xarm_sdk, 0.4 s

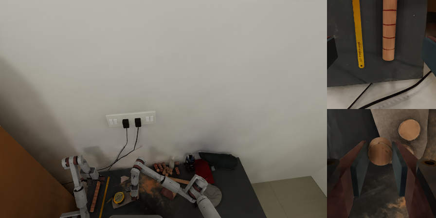R 331 97 75, -7 10 -99, 99 8 -7, 23. L 399 351 113, 0 0 -100, -1 100 0, 78. Camera -46 -63 1275, 70 -2 -72, 0 -100 2
right.set_servo_cartesian([330.9, 97.1, 74.8, -176.2, -6.3, 94.3])
right.set_gripper_position(248)
left.set_servo_cartesian([399.5, 350.6, 112.7, -179.9, 0.1, -179.6])
left.set_gripper_position(845)

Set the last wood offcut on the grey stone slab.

right.set_servo_cartesian([362.7, 146.1, 76.8, -180.1, -7.1, 104.7])
right.set_gripper_position(125)
left.set_servo_cartesian([399.0, 348.0, 111.8, -179.8, 0.1, -179.9])
left.set_gripper_position(848)
